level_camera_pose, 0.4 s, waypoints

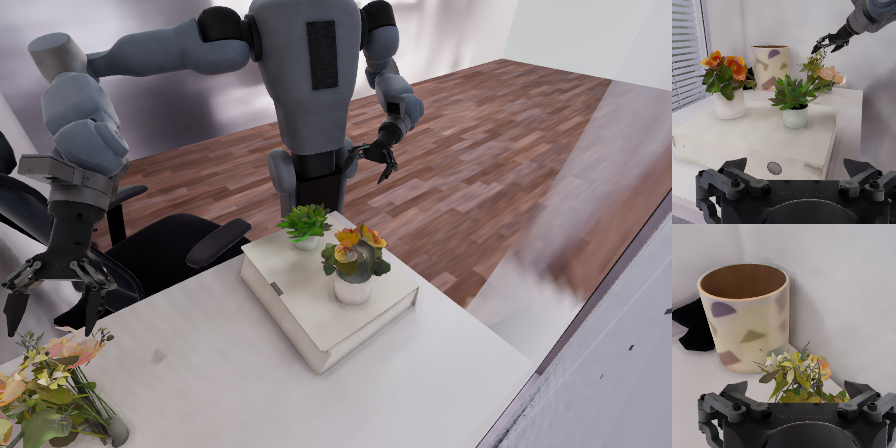R -401 413 260, 1 57 -82, -100 0 -1, 103. L 61 449 746, -50 32 -80, -85 0 53, 103. Camera 592, 0 63 78, 100 0 0
R400603315501557418400500499103 L515612436450532420415500553103

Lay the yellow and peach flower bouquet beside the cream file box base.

R400612303500557418400500499103
